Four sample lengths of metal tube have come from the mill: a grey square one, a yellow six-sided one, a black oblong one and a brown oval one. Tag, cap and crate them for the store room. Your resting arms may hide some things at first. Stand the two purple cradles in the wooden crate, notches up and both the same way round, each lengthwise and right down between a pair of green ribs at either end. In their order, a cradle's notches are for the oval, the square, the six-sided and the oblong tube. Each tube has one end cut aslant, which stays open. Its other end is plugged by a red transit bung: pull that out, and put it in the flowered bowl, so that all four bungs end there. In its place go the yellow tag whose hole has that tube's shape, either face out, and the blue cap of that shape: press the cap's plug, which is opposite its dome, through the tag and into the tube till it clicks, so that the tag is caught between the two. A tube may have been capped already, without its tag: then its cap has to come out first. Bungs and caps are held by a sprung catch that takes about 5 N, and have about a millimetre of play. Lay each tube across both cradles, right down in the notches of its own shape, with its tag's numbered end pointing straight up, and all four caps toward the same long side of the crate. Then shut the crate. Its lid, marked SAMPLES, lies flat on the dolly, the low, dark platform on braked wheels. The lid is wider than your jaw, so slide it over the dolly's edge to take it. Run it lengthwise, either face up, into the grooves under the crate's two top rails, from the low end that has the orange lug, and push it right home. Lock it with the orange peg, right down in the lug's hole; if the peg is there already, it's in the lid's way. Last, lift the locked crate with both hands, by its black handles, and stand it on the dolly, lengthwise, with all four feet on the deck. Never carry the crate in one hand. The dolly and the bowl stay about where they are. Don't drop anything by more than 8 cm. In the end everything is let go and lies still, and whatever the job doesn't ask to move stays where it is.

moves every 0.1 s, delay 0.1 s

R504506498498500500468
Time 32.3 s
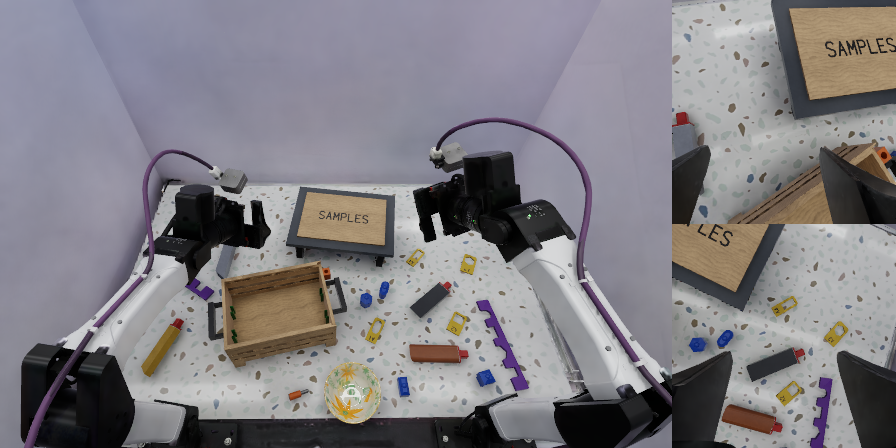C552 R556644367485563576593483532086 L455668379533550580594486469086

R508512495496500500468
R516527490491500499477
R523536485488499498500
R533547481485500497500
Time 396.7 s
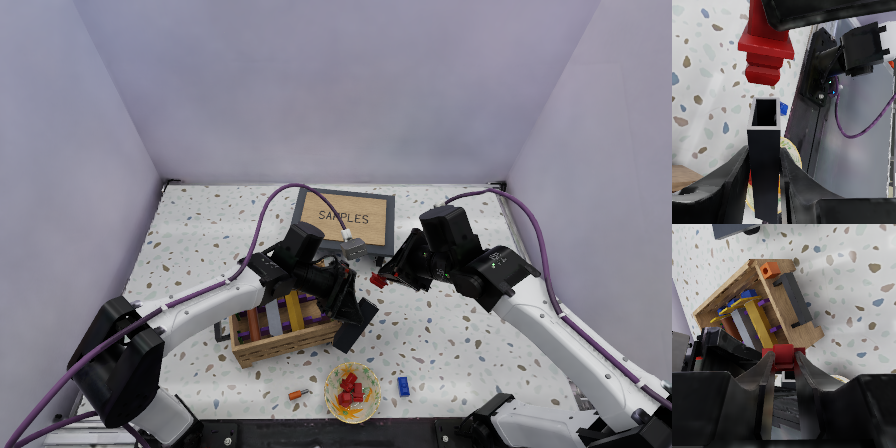C552 R528662345462571559579558481015 L518678327587548490525438426020

R500504496 L504496502502501498490
R501504496 L503497502
R501504496 L502498501
R501504496 L502498501
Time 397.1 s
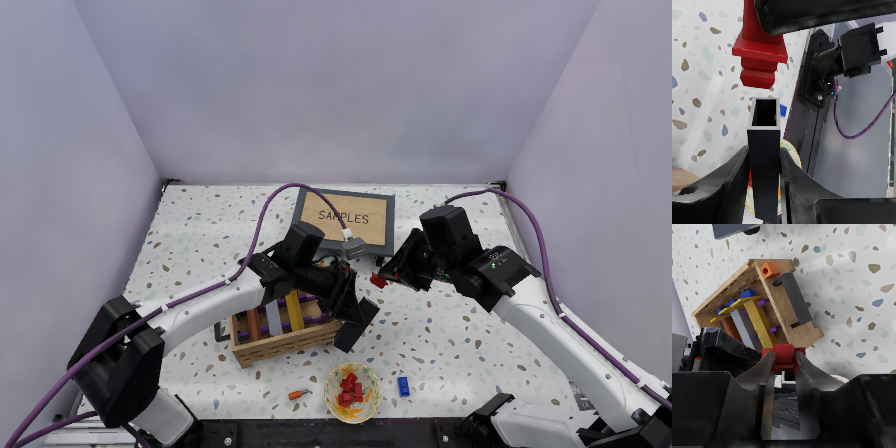C552 R528662345462571559579558481015 L519677327588547490524438425020

R500504496 L502498501
R500503497 L501499502
R500503498 L501499502
R500502499 L500499502
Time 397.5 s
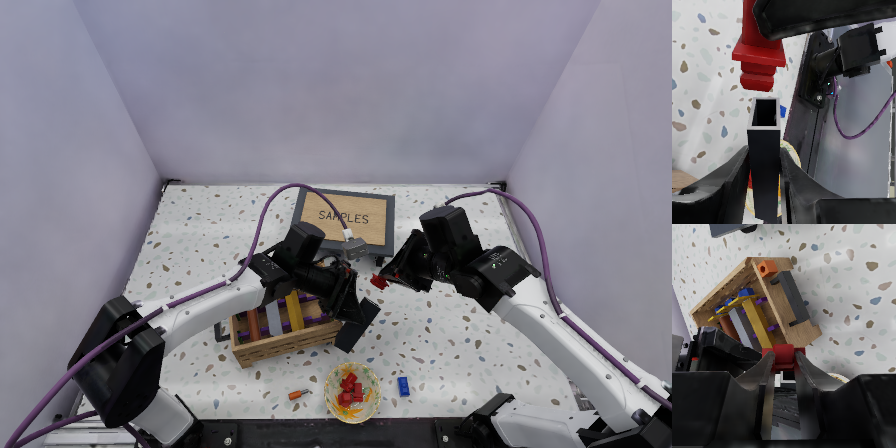C552 R528662344462572558579557480015 L519677327588546489523438425020

R500502499 L501497502
L500497502
L500497502
L500497502
L500497502
L500497502
L500498501
hold
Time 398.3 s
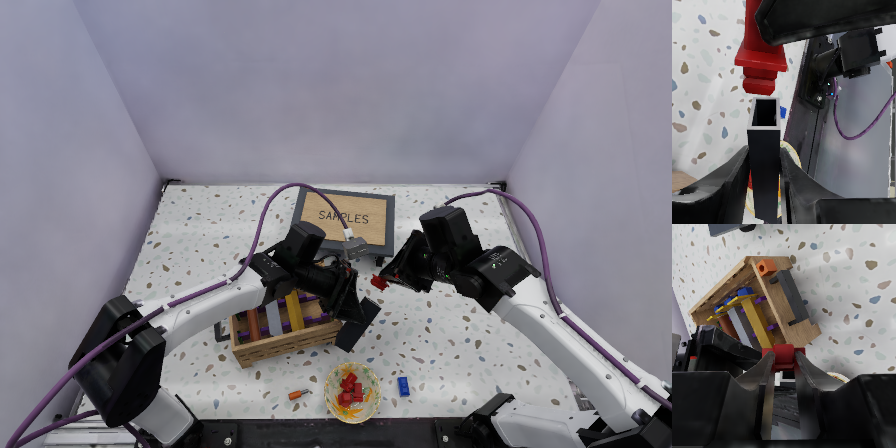C552 R528662344462572558580557480015 L519677327588546489523438425020

hold
hold
hold
hold
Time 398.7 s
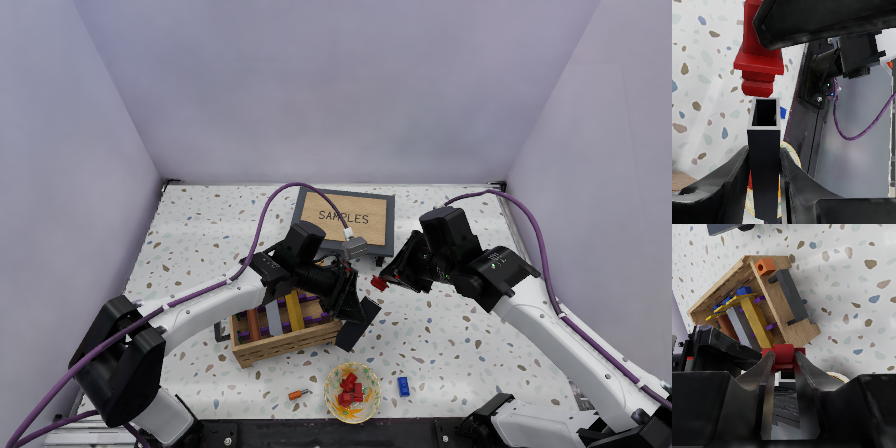C552 R528663344462573557580557480015 L520677327588546490523438425020

hold
R502500493500495498490 L503497509507498498490
R504501485499490495490 L506493518513496497490
R512502461498475490490 L512479540528490493490
R518504441497462485490 L518467559540485490490
R521495426502449485490 L519442574552479486490
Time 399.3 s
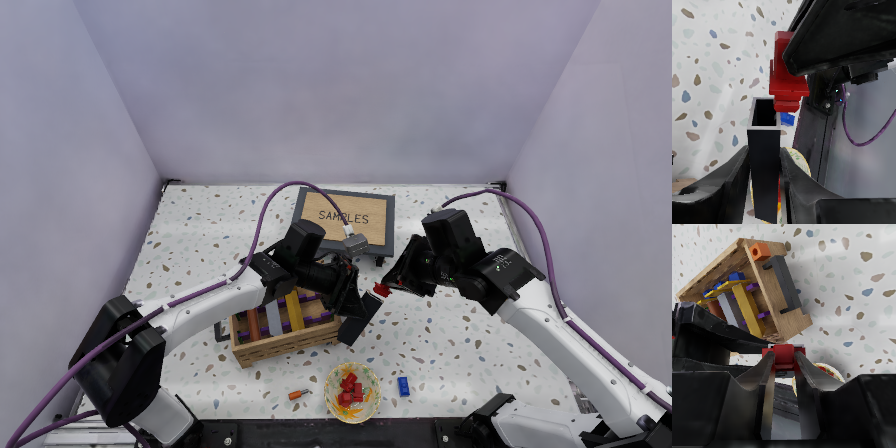C552 R530663338459575552584553490015 L521676331589545497524446419020

R522487419508441487490 L519419582559474482490
R514481432515441492490 L511401578560471479490
R505478447520444497490 L503390573558469477490
R491489465521447499490 L487392570556465477490
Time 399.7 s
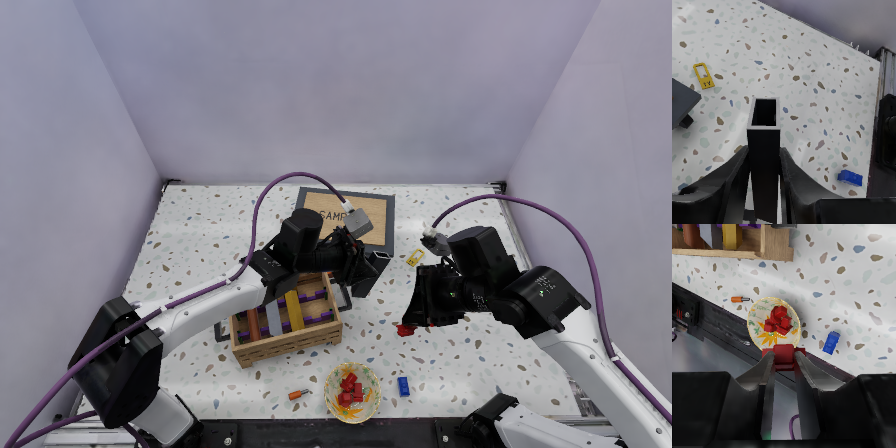C552 R536660318446577534583542537015 L526663351591529531537484408020

R482501476520448500490 L474396569555461478490
R465512489523447503490 L456417567551455480490
R452519501526447506490 L440439565547450482490
R447526502526448508490 L431485558534450488490
